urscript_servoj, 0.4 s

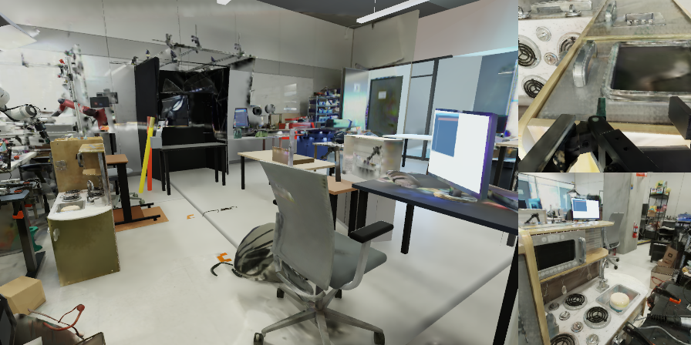R joints 24 12 33 -111 -30 119 72, 399 457 441, 28 -15 -95, 2 99 -15, 60. Camera 920 -2489 691, 47 86 -22, 88 -48 0
servoj([0.4272, 0.2156, 0.5733, -1.9374, -0.5209, 2.0791, 1.2593])
rq_move(79)

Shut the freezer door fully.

servoj([0.3610, -0.0816, 0.5579, -2.0911, -0.3195, 2.0267, 1.0535])
rq_move(82)
